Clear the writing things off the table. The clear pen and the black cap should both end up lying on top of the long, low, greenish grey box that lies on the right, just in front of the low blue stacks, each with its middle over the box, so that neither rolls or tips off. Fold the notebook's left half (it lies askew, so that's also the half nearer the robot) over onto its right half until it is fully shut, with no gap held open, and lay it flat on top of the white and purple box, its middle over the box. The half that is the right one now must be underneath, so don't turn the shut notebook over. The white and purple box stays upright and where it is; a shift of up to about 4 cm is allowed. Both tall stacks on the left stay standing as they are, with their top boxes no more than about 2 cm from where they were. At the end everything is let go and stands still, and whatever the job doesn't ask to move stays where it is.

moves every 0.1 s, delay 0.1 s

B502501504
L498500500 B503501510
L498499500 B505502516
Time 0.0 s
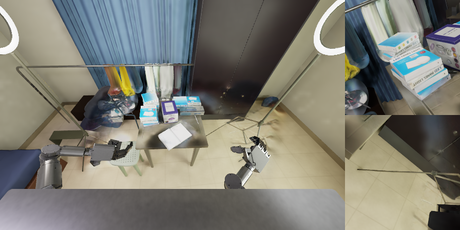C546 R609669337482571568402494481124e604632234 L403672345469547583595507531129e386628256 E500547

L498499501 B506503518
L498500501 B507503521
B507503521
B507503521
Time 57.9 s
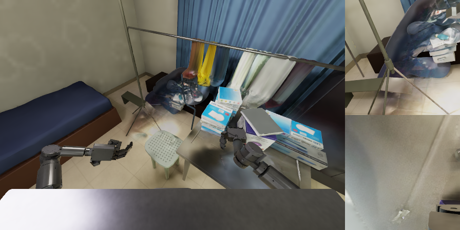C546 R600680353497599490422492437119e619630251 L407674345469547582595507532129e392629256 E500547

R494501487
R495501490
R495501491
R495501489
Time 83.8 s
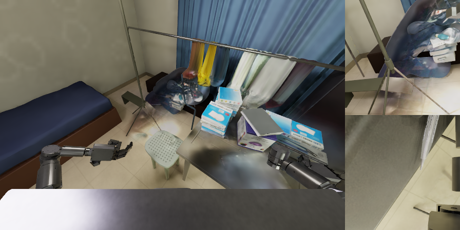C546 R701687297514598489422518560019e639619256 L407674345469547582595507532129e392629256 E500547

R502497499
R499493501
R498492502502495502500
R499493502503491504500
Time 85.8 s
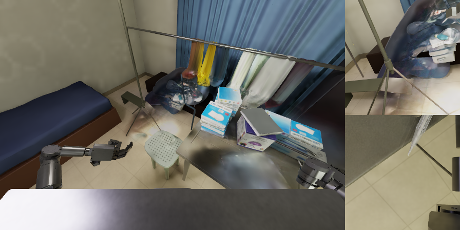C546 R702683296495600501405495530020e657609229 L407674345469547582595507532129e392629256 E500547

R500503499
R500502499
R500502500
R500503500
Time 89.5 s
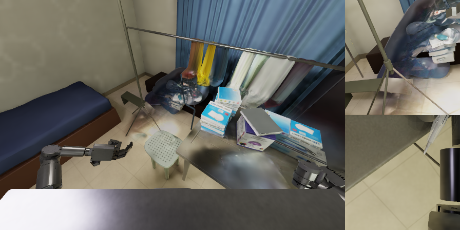C546 R702689296496600502405496530000e654612230 L407674345469547582595507532129e392629256 E500547

R500494499499500500506
R497493501500500500506
R494492503500500500505
R489492505500500500505
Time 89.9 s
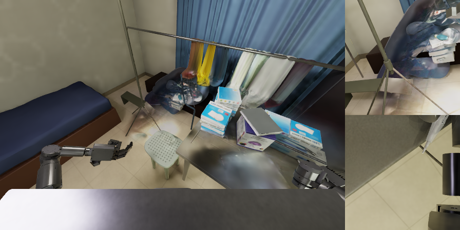C546 R701688296495600501405495530003e655612230 L407674345469547582595507532129e392629256 E500547

R484494506501500500506
R483497507501500500506
R484499506500500500505
R492499504500500500505
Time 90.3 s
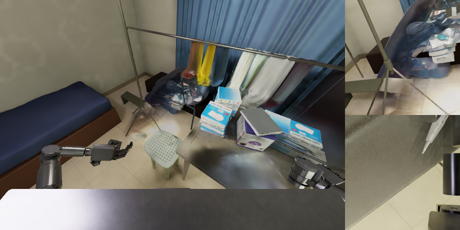C546 R694686298495600501405495530003e654613231 L407674345469547582595507532129e392629256 E500547

R498500501500500500506
R500500500500500500505
hold
hold
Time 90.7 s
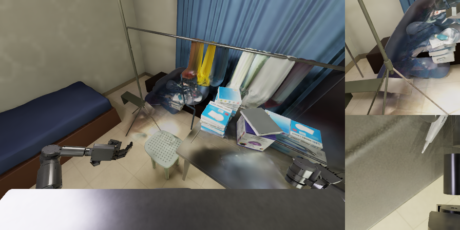C546 R693686299495600501405495530003e653613231 L407674345469547582595507532129e392629256 E500547

R495497503500495498500
R491493505500490497500
R487490507500486495500
R484489508500484494500
R486487509501483494500
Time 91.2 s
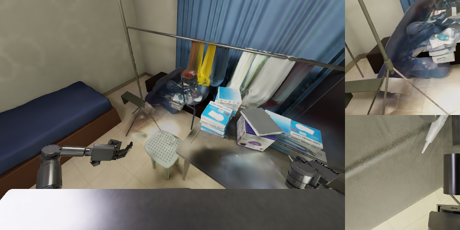C546 R688682302501600501401501514003e655611228 L407674345469547582595507532129e392629256 E500547

R488486510501483494500
R493485512500483494500
R497484514500483494500
R499483514500483494500
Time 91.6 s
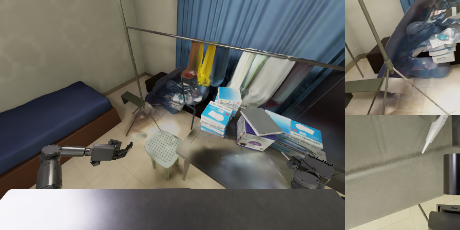C546 R684676306509600503401509488003e661605225 L407674345469547582595507532129e392629256 E500547

R500482515500483494500
R501485513500485495500
R501487511500486496500
R500490508500490496500
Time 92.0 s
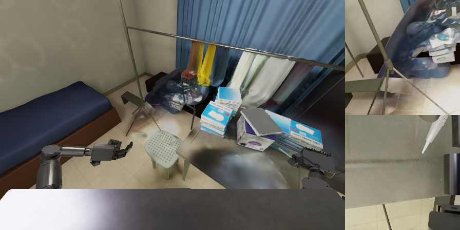C546 R684669313515599507408517465003e667596226 L407674345469547582595507532129e392629256 E500547

R500494505500494497500
R500497502
hold
hold
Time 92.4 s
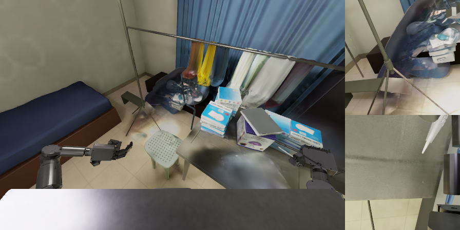C546 R684666314518598508412520458003e669592227 L407674345469547582595507532129e392629256 E500547

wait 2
R506501512
R513501522
R518500531
R521501537
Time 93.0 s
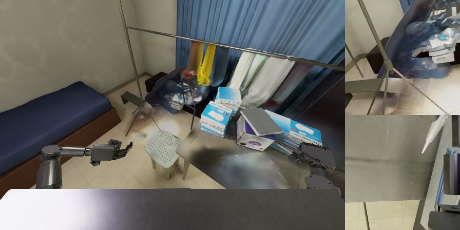C546 R687667321518598508412520457003e669593230 L407674345469547582595507532129e392629256 E500547

R522501539
R520503537
R517506529
R514510521
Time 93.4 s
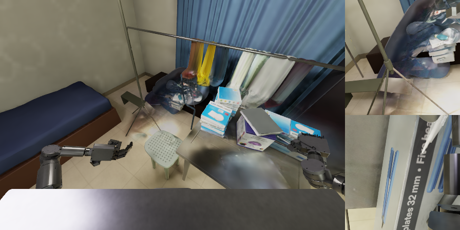C546 R697668336519598508412520457003e667596238 L407674345469547582595507532129e392629256 E500547

R509510513
R505510508
R502507504
R500506501
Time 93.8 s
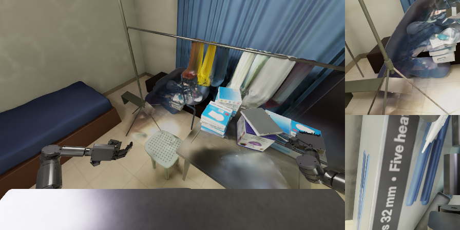C546 R700672341519598508412520458003e664600243 L407674345469547582595507532129e392629256 E500547

R500504500
R500502500
R500501500500500500505
R500500500500500500505
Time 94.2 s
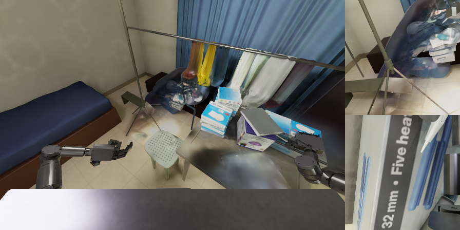C546 R701673341519598508412520458004e663601243 L407674345469547582595507532129e392629256 E500547

R500500500500500500505
R500500500500500500505
R500499500500500500505
hold
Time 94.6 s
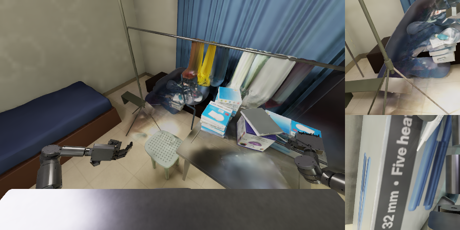C546 R700673341519598508412520458007e663601243 L407674345469547582595507532129e392629256 E500547

R500499500500500500507
R500498500500500500506
R500497500500500500509
R500497500500500500507
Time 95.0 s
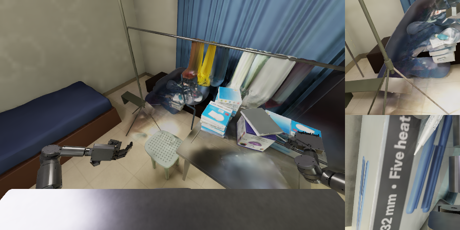C546 R700673342518598508412520457015e664601243 L407674345469547582595507532129e392629256 E500547

R500497500500500500509
R500496500500500500508
R500490500500500500506
R500485500
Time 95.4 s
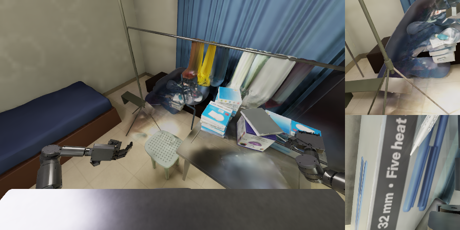C546 R700671342518598508412520457026e664600243 L407674345469547582595507532129e392629256 E500547

R500491500
hold
hold
hold
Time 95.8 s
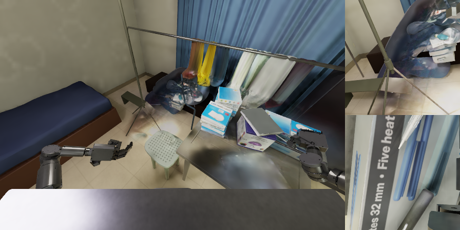C546 R700668342518598508412520457028e667596242 L407674345469547582595507532129e392629256 E500547

R498485497500500500506
R495471494500500500506
R483469486501499501518
R472471478503499502517
R467476473503499501522
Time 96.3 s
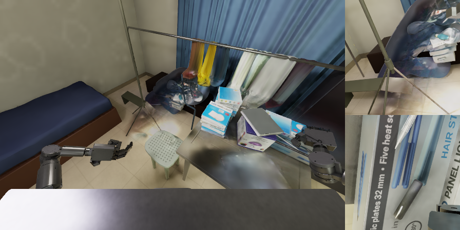C546 R695656338517598511412520458044e671588238 L407674345469547582595507532129e392629256 E500547

R464477471503498501517
R463478470503498502523
R465478471504499502518
R468480474504499502519
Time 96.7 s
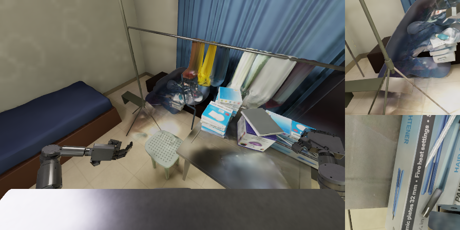C546 R679645325514598516412520457075e673581231 L407674345469547582595507532129e392629256 E500547

R472483477503499501513
R481489484501499501510
R488492490501499501507e494509479
R493496495e494509484
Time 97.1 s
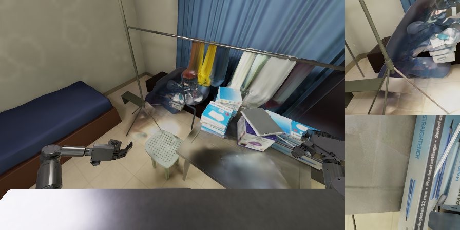C546 R669638317512597521413521456093e672581223 L407674345469547582595507532129e392629256 E500547

R498499499
hold
hold
hold
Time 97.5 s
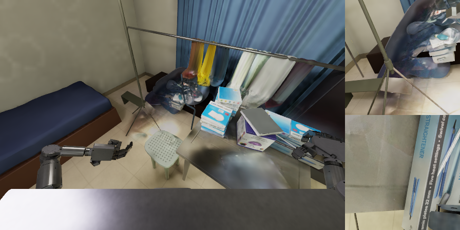C546 R668638316512597521412520456094e671583219 L407674345469547582595507532129e392629256 E500547

hold
hold
hold
hold
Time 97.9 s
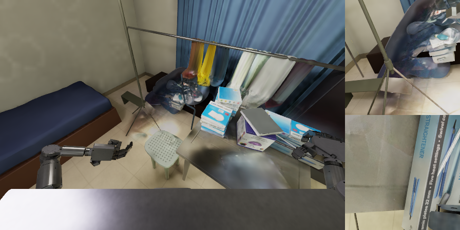C546 R668638316512597521412520456094e671583219 L407674345469547582595507532129e392629256 E500547

hold
hold
hold
hold
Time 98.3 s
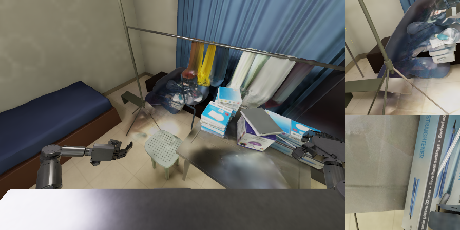C546 R668638316512597521412520456094e671583219 L407674345469547582595507532129e392629256 E500547

hold
hold
hold
hold
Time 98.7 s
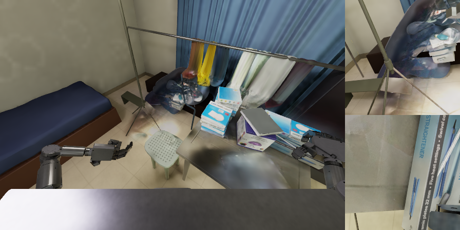C546 R668638316512597521412520456094e671583219 L407674345469547582595507532129e392629256 E500547

done
